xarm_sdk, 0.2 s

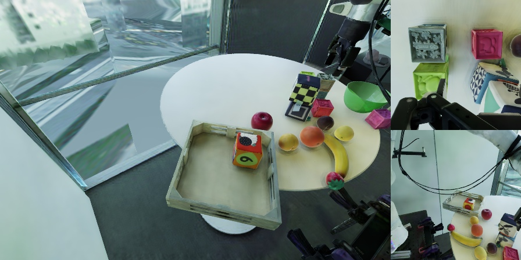R 576 -316 176, -1 4 -100, -71 70 4, 88. Camera 315 448 518, 58 -38 -72, -55 -84 0
arm.set_servo_cartesian([575.8, -315.7, 175.5, 177.9, 1.2, -134.5])
arm.set_gripper_position(850)

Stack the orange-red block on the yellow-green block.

arm.set_servo_cartesian([542.0, -311.0, 145.9, 179.6, 0.1, -132.5])
